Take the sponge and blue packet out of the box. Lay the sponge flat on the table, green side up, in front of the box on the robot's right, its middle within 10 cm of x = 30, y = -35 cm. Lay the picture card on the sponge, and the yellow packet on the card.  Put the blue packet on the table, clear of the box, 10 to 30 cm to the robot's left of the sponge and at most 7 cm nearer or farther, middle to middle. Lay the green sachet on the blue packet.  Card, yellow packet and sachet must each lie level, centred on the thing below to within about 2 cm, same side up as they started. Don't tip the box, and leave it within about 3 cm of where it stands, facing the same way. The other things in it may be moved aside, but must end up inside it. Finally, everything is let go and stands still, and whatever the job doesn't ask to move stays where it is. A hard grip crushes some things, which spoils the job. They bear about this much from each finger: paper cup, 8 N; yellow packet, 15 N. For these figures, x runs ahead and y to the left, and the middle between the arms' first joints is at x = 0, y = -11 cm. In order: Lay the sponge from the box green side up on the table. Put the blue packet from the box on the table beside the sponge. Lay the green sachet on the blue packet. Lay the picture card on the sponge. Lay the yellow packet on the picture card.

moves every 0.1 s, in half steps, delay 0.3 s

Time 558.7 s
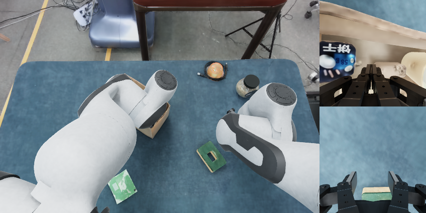C567 R573693304500600500551500414046e560556215 L482703325474597501412476542001e460573237

L525498482476492475499
L526498485476492475499
L527500483476492475499
L528502486476492475499
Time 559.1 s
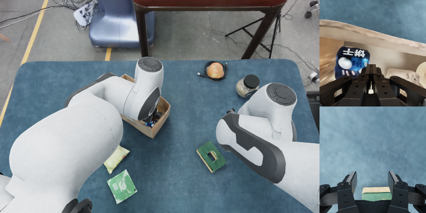C567 R573693304500600500551500414046e560556215 L486702320492598484408499539001e455572239

L528498486476492475499
L526498485476492475499
L523502486478494476499
L521506487480494476499
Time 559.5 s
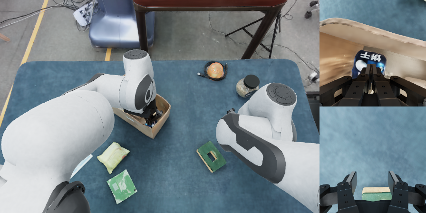C567 R573693304500600500551500414046e560556215 L491702317510594467408521532001e451575244

L516518494488496486499
L510528498496498494499
L507522499e493510512
L507514499e491506507
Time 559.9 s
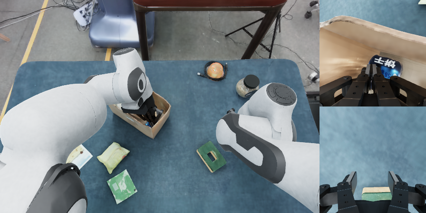C567 R573693304500600500551500414046e560556215 L495702314527585455411540523001e447579248

L495512507511506509499
L484512513524512516499
L475514518532512522499
L470516514529510519499
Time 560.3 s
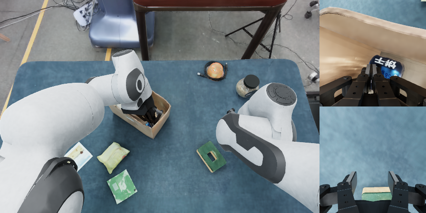C567 R573693304500600500551500414046e560556215 L495704314527585454412541523001e446579249

L470514509525512519499
L468514510526514522499
L478512506516508513499
L489512500506502507499e496498500
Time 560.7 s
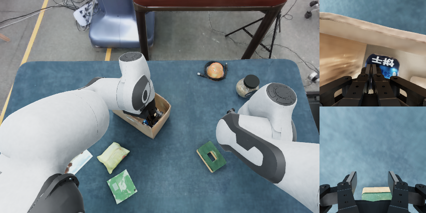C567 R573693304500600500551500414046e560556215 L492704317513595470410524537001e449575245

L494494498
L494474498
L498466506496500505540
L503466514494502510540
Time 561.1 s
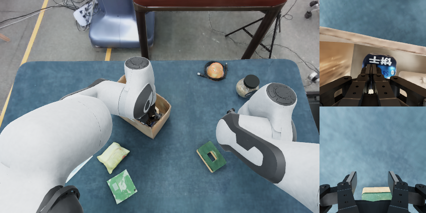C567 R573693304500600500551500414046e560556215 L489704319504598479411513544001e450573242

L504488512494500508540
L503502508497500503540
L498506499500500500534
L497502501500500500525
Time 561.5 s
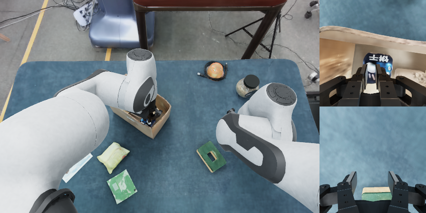C567 R573693304500600500551500414046e560556215 L489698320500597477411511544018e449572241

L502500501500500500516
L500500500500500500507
hold
hold
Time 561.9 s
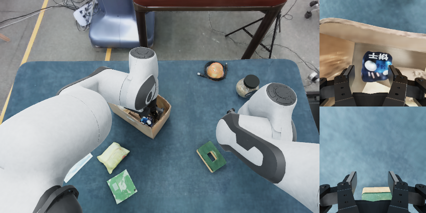C567 R573693304500600500551500414046e560556215 L489699320499597476411510544054e450573242

L499512502511506494500
L496522505522512488500
L492530499522510488500
L493528495516508492500
L502524501508504497500
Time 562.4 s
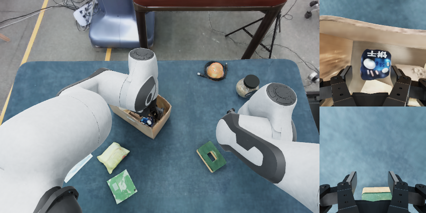C567 R573693304500600500551500414046e560556215 L489700321501598481412510547057e450572241

L504526500
L503528499
L503530499e492514520
L503520499e489510515
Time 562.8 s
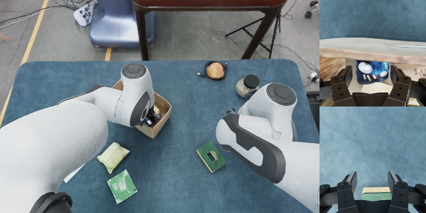C567 R573693304500600500551500414046e560556215 L488705321505599490415510552057e448571240

L503512499
L503506499501500498460
L501504498500500500460
L501504498500500500460
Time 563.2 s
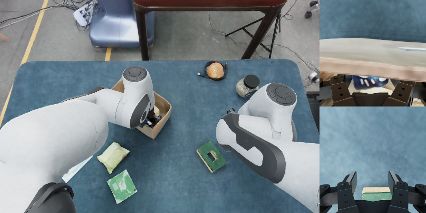C567 R573693304500600500551500414046e560556215 L488709321505599490415510552057e448573242

L501508498500500500467
L501508498500500500467
L501506498500500500467
L501506498
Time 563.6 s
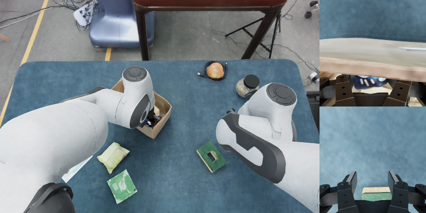C567 R573693304500600500551500414046e560556215 L488709321505599490415510552046e447572242

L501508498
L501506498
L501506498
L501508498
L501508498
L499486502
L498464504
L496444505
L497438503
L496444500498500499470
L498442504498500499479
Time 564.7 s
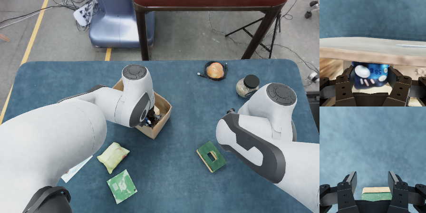C567 R573693304500600500551500414046e560556215 L488704321505599491415509552044e447571241

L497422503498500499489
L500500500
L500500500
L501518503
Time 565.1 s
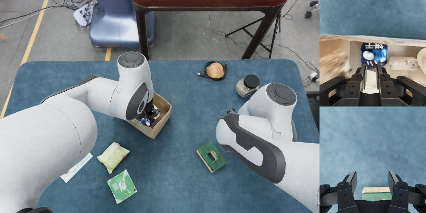C567 R573693304500600500551500414046e560556215 L488692322505599490415510552013e445567235

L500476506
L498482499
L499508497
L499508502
